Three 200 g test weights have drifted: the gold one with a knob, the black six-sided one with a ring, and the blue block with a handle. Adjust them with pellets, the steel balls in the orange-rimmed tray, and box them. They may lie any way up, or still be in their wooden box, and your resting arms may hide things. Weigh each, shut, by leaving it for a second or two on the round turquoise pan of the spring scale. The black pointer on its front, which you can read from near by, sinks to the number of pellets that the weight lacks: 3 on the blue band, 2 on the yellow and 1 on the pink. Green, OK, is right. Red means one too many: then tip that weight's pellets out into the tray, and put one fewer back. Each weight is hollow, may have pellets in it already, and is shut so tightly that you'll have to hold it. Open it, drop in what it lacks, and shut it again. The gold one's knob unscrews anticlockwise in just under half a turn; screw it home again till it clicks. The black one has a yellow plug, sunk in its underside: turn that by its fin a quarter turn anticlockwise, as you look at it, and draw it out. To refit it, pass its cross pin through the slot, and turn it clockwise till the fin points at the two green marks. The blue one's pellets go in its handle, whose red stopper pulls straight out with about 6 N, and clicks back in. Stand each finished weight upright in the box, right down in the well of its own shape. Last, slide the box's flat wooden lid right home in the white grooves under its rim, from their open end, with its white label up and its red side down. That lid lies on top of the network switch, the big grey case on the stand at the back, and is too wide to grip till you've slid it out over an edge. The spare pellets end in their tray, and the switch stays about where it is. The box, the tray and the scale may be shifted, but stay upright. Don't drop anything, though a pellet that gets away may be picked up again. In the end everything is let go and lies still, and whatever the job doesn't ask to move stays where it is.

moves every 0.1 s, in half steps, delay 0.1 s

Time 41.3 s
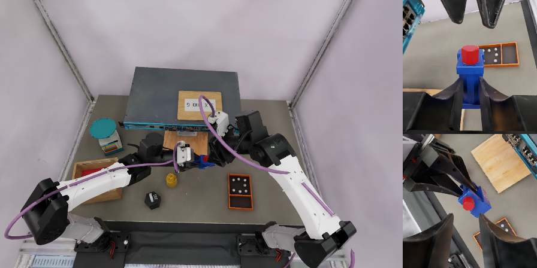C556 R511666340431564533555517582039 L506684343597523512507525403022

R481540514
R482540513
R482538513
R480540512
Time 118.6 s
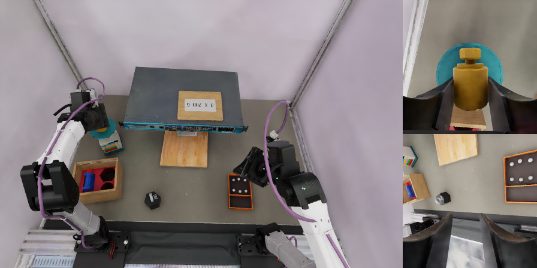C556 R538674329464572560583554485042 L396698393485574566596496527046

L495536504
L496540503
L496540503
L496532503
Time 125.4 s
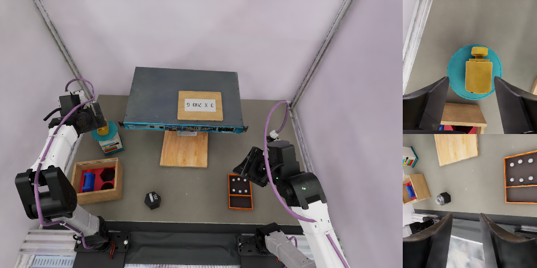C556 R538673329464571560583554485042 L392695391488570570594486530070

L519522495501510478500
L514520496501508482500
L513514498501508487500
L512506502502506492500
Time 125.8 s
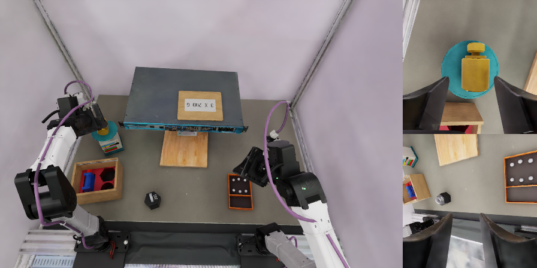C556 R538673329464571560583554485042 L394697390495571570594479528070

L511504504501506494500
L510504503501504494500
L511504501501504494500
L508504502500504496500
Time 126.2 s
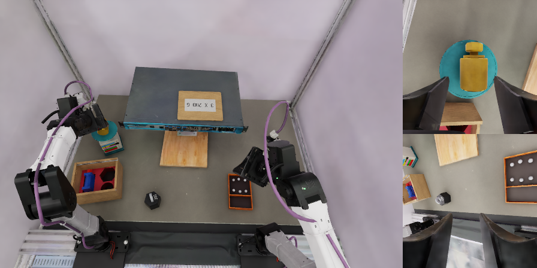C556 R538673329464571560583554485042 L394697391497571570593477527070

L504506500
L503506499
L500506500
L498506499
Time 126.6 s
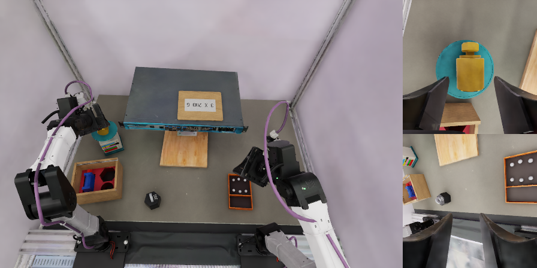C556 R538673329464571560583554485042 L396697391499570571593475525070

L497506498
L498504499
L498506499
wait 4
L501514507
L501522510
L502526513
L502526513
L502522513
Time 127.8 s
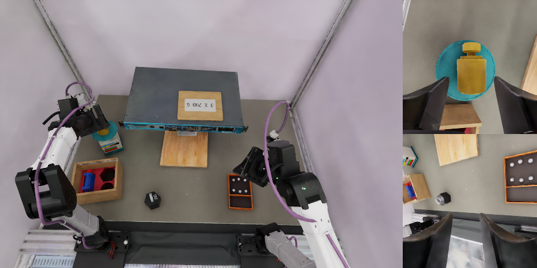C556 R538673329464571560583554485042 L395699391499571571593475526070

L501520514
L503520515
L504524514
L505524512
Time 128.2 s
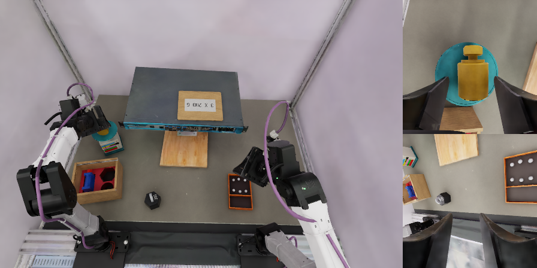C556 R538673329464571560583554485042 L395701393499570571593475526070

L506518510
L506512510
L505508507
L506508506
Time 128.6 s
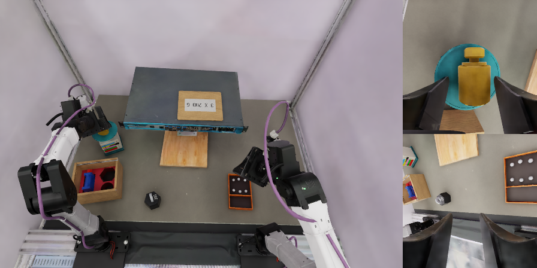C556 R538673329464571560583554485042 L395703393499570571593475526070

L506508506
L507508504
L505508503
L503504502
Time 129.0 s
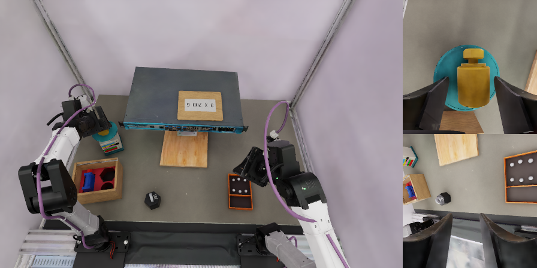C556 R538673329464571560583554485042 L395703394499571571593475526070

hold
hold
hold
hold
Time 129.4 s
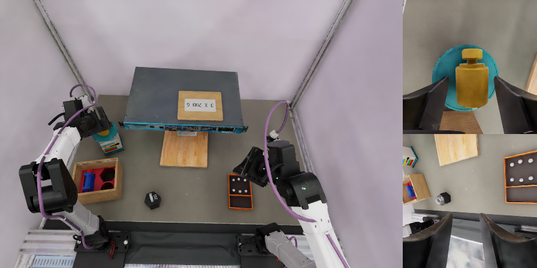C556 R538673329464571560583554485042 L396704394499571570593475526070

hold
L502504501
L503510502
L503510502
L504510500
L503508499
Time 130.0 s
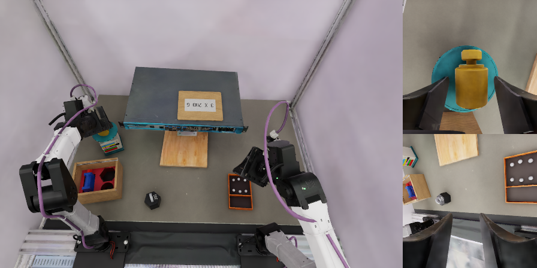C556 R538673329464571560583554485042 L396704394499571571593476526070

L501504498
L501504498
L501504498
L501504498
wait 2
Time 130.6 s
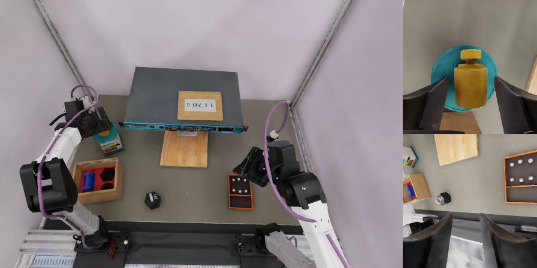C556 R538673329464571560583554485042 L396705394499571571593475526070

hold
L500500500501500498460
L500500500501500498460
L500500500500500500460
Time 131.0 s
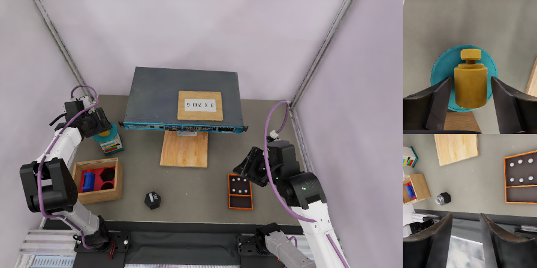C556 R538673329464571560583554485042 L396705394499571571593475526053

L500498500500500500460
L500498500500500500460
L500498500500500500460
hold
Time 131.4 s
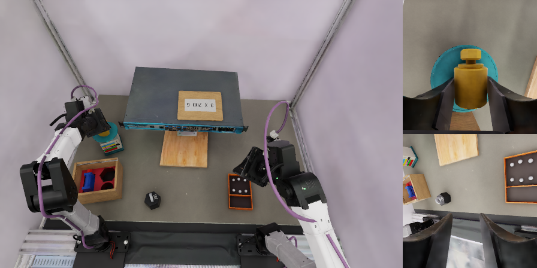C556 R538673329464571560583554485042 L396705394499571571593475526046

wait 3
R501494498493502505500 L500480500
R499488497487506511500 L500462500
R497476494473510519500 L503440490504504497490
R493468487461514529500 L505418482508506498490
R485466478448516540500 L512412458516512495490
R478470470440518547500 L519402437523518495490
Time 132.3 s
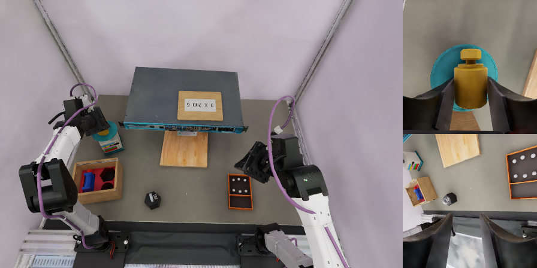C556 R538669331463574557577558474042 L396702393500571570593475526046

R462492461434516548500 L530402409533526493490
R449508456431516546500 L537418388537532495490
R445520458438512541500 L557442376541540495490
R452516462447512534500 L573450380548546499490
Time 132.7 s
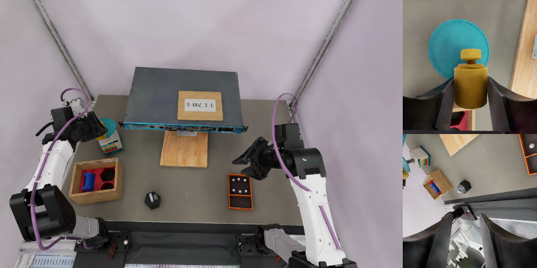C556 R535668331453579540562561451042 L400693379508563577593468517046

R463516468458508527500 L594468392555552501490
R469520469461506522500 L605482405556554499490
R477520471469502515500 L621490425557560497490
R483516472475500511500 L635494442557566495490
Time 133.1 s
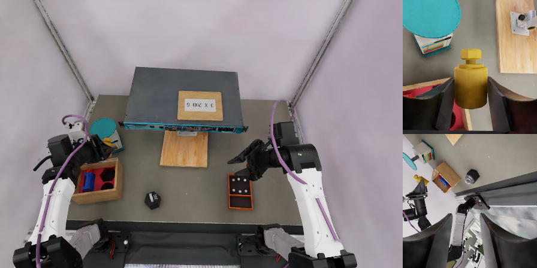C556 R531669330447578532552560439042 L412695359524549584593464494046

R488514473480498507500 L653476459558574494490
R489514474483496506500 L663460467559580492490
R491514475484496505500 L663440474561578493490
R491514475484496505500 L661430473560576490490
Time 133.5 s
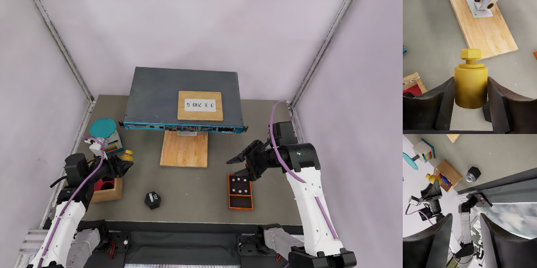C556 R530669330446578530550559437042 L434700351554533578583464458046

R492512477486496504500 L659430469559570489490
R495510484489498503500 L657434468557566488490
R496504491495498502500 L654440466556562485490
L651440467555558483490
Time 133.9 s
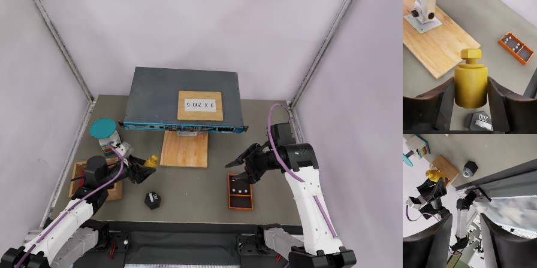C556 R529671327444579524550556434042 L460697345581519556559471425046

L646438471557556479490
L646432471559556476490
L649420475564558471490
L654400478570560465490
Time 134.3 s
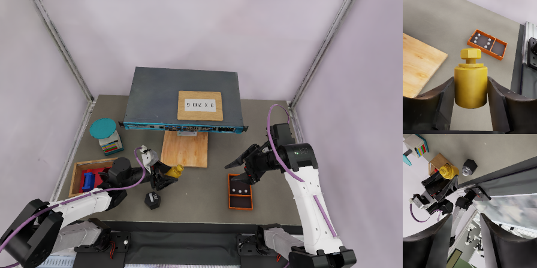C556 R529671326443579523550555433042 L483702337595512529532476408046

L658378480574560461490
L655376476572560460490
L630388472563550464490
L606406474554542468490
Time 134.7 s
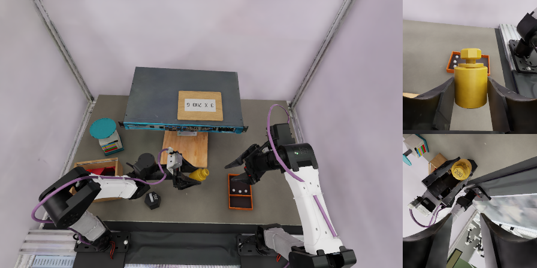C556 R529671326443579523550555433042 L508696334600499501501493400046

L571426480543530476490
L552436485534522480490
L529444493528512483490
L517450498523508483490
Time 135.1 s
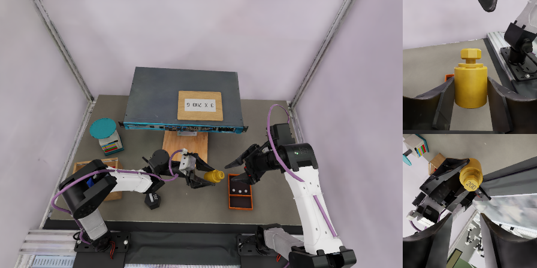C556 R529671326443579523550555433042 L519690330599493485485506401046

L511456501519504486490
L509458505519502486490
L509456505518502487490
L509456505519502486490
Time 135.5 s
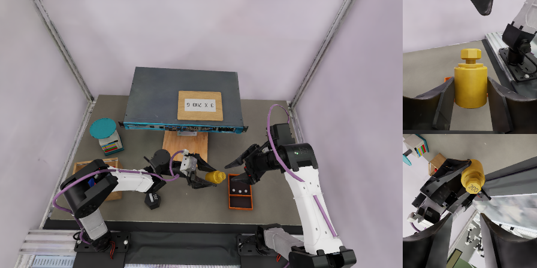C556 R529671326443579523550555433042 L520690329598493483484508402046

L507458504517500486490
L503468502512500491490
L500484500506500494490
L500492500
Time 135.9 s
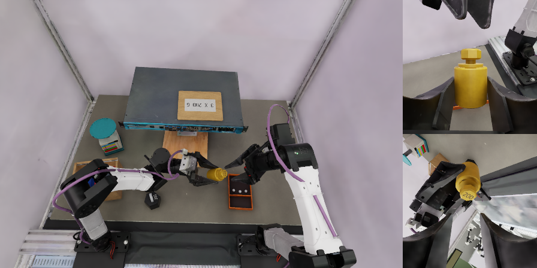C556 R529671326443579523550555433042 L521686330598489482484515403046

L500494500
L500496500
hold
hold
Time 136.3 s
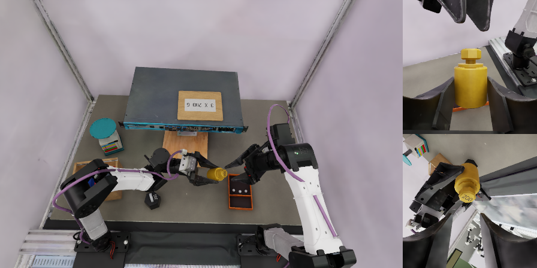C556 R529671326443579523550556434042 L521685330598488481484517403046

R496514507505498496500
R490526513507496492500
R490528513507496492500
R491534511504498493500
R493532512501500494500
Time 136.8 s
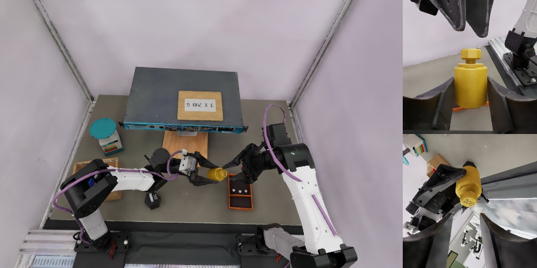C556 R527673327445580524553556437042 L521685330598488481484517403046

R491532511
R495526509
R495524509
R494524506
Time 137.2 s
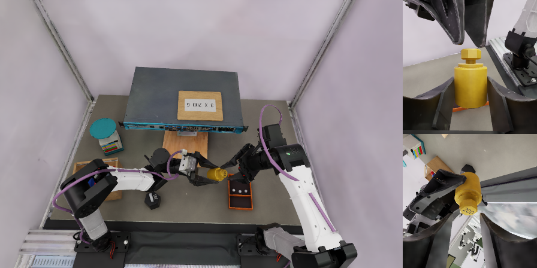C556 R526676329446580525555556438042 L521685330598488481484517403046

R493526505
R493528505
R494524506
R497520505
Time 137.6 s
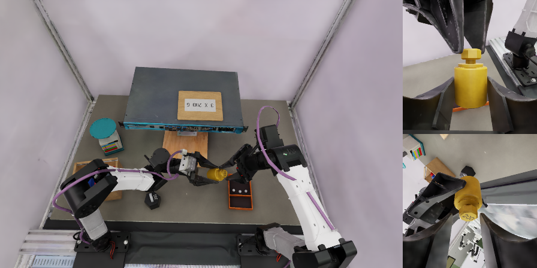C556 R524678330446580525555556438042 L521685330598488481484517403046

R499516502
R500514500
R501514498
R502512497
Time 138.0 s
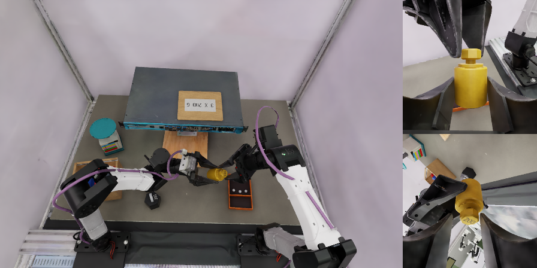C556 R524678330446580526554557438042 L521685330598488481483516403046

R502512497
R502512497
R501506498
hold
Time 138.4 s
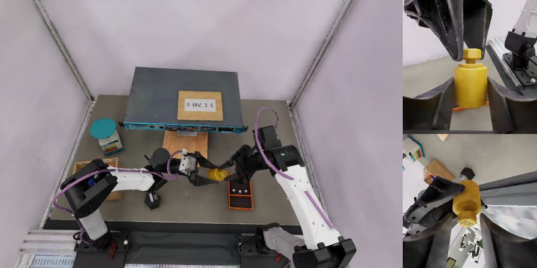C556 R524680330446581525555555437042 L521685330598488481483516403046

hold
hold
R500498500503500499460
R500498500503500499460
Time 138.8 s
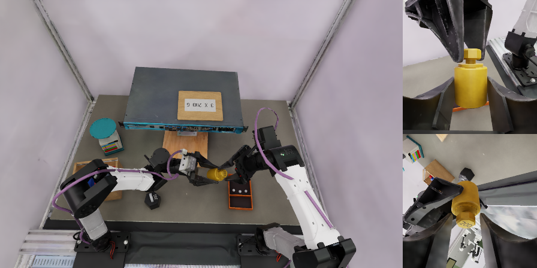C556 R524680330447581524555555437036 L521685330598488481483516403046

R500498500503500499470
R500498500502500501474
R500498500502500501474
R500498500502500501474
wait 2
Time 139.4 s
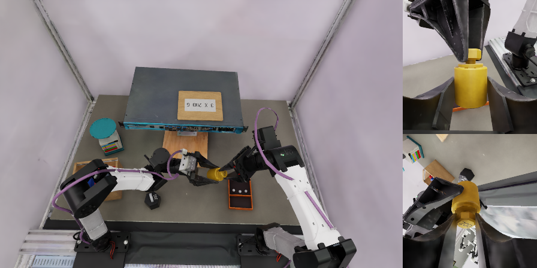C556 R524680330447581525555555437027 L521685330598488481483516403046

hold
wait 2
R500500500514478492490
R499500502528454486490
R498498503541434479490
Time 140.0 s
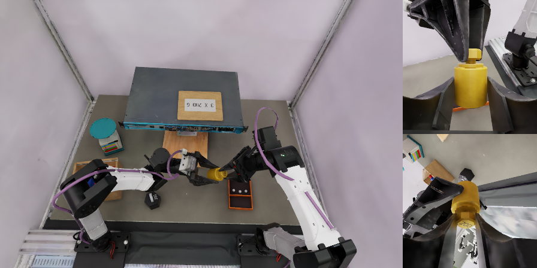C556 R524680330447581525557556440027 L521685330598488481483516403046

R497496505549422474490
R496492503552416472490
R496492503555414471490 L499496502
R497492501555414471490 L499494502
